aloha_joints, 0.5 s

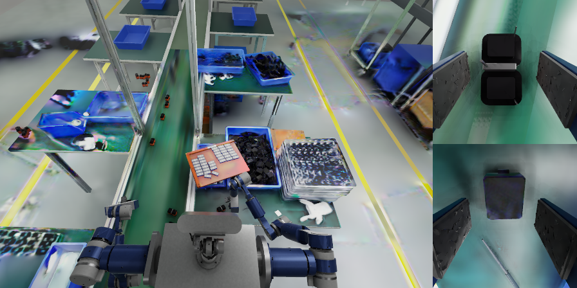R joints -67 97 59 -88 -1 111 -61, 381 -142 40, 7 -10 -99, 100 3 7, 54. L joints -73 -92 85 -128 4 81 -9, 370 502 26, 48 12 -87, 25 -97 0, 57. Camera -118 -2 1261, 62 -2 -78, 1 -100 3
[-1.271, -1.602, 1.479, -2.227, 0.078, 1.420, -0.151, 0.67, -1.168, 1.697, 1.028, -1.529, -0.025, 1.937, -1.058, 0.63]

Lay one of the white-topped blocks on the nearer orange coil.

[-1.272, -1.600, 1.474, -2.215, 0.071, 1.399, -0.146, 0.20, -0.977, 1.833, 1.153, -1.560, -0.013, 2.157, -0.983, 0.41]
